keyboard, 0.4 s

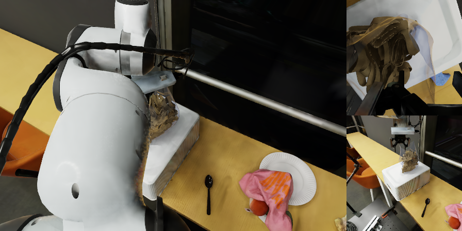R -127 588 464, -10 99 -7, -85 -13 -51, 71. Camera 918, -1 81 58, 100 1 0

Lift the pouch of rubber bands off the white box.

> s1 x1
